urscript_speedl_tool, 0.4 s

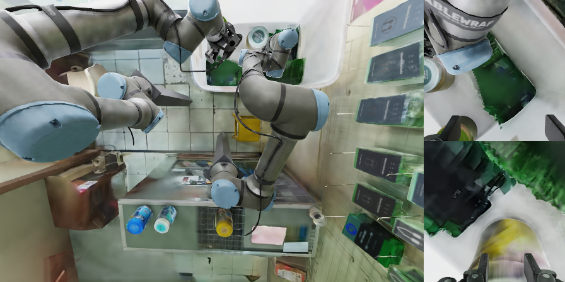R 261 1096 350, -5 98 20, -70 11 -70, 41. L 5 796 237, 18 98 -10, -62 3 -78, 87. Camera 1257, -5 98 -20, 100 6 0

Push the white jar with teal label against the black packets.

speedl(in_tool([0.000, 0.000, 0.000, 0.00, 0.00, 0.00]), a=5) # right
rq_move(139) # right
speedl(in_tool([0.033, 0.202, -0.135, 0.00, 0.01, -0.09]), a=5) # left
rq_move(3) # left
